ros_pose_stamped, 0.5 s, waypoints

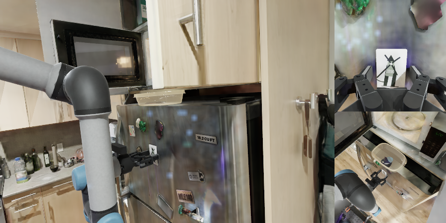R 651 100 -285, 100 0 0, 0 -100 1, 67. Camera 228 -558 -29, 62 78 -10, 77 -63 -8
pose: {position: {x: 0.6509, y: 0.1000, z: -0.2845}, orientation: {x: 0.708, y: 0.003, z: 0.706, w: 0.002}}
gripper: {position: 0.0667}

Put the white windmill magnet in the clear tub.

pose: {position: {x: 0.6506, y: 0.1000, z: -0.2858}, orientation: {x: 0.709, y: 0.001, z: 0.706, w: 0.000}}
gripper: {position: 0.0134}
